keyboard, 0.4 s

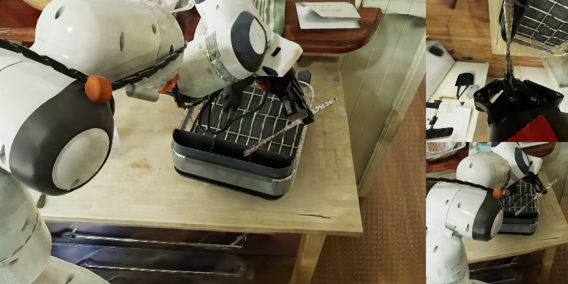R 198 740 659, 58 81 -12, 6 10 99, 12. Camera 1050, 0 78 62, 100 0 0

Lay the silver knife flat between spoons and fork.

> a46 f7 w2 k2 q6 j2 x12
